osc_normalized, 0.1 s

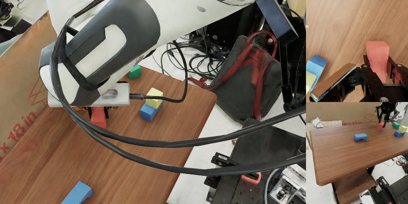R 623 -69 43, -1 0 -100, 87 49 -1, 30. Camera 299 291 707, 28 -53 -80, -88 -47 0

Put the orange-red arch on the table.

[-0.002, 0.000, -0.022, 0.000, 0.000, 0.000, 0.99]
